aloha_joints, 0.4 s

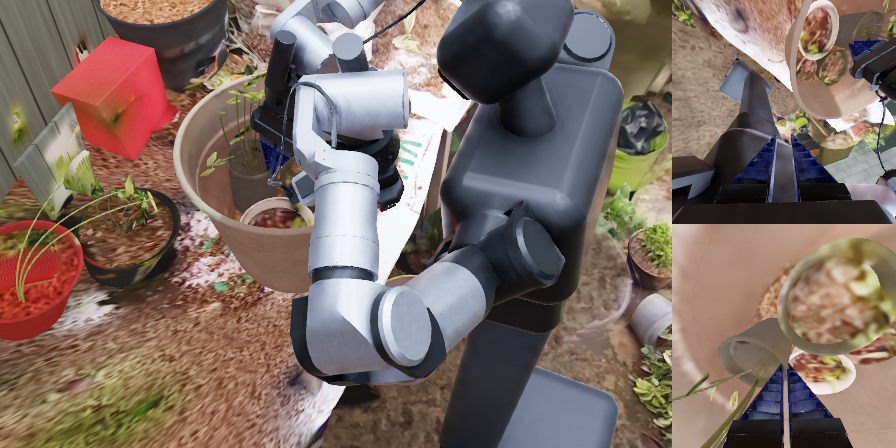R joints 65 -173 -84 -91 -104 58 75, 444 -15 199, 20 12 -97, -97 14 -18, 7. L joints 41 123 102 -125 149 86 -24, 181 119 418, 1 -34 -94, 70 -67 25, 23. Camera -43 785 1269, 24 -55 -80, -92 -40 -1
[0.715, 2.150, 1.773, -2.178, 2.596, 1.498, -0.414, 0.22, 1.128, -3.012, -1.465, -1.585, -1.819, 1.018, 1.306, 0.07]

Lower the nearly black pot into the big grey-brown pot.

[0.715, 2.150, 1.773, -2.178, 2.596, 1.498, -0.414, 0.22, 1.138, -3.015, -1.459, -1.591, -1.803, 1.001, 1.315, 0.00]
